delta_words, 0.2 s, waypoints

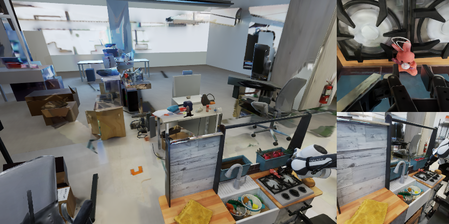R 824 874 896, -11 89 43, -97 -1 -24, 37. Camera 972, 0 41 91, 100 0 0

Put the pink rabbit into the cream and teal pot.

R left 1 down 7 away 3 tipaway 0 close 1
